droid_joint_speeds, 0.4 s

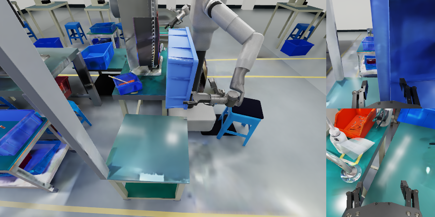R joints -53 23 56 -118 22 23 59, 263 -430 156, 75 32 -58, 40 -92 1, 72. L joints 60 39 -29 -62 -86 -42 -67, 164 609 100, 100 -4 0, -4 -100 6, 64. Camera 276 1208 622, 1 -70 -71, -100 -2 0

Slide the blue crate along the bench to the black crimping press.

[0.00, 0.00, 0.00, 0.00, 0.00, 0.00, 0.00, 0.00, 0.01, -0.01, 0.00, -0.02, 0.01, -0.01, 0.03, 0.69]
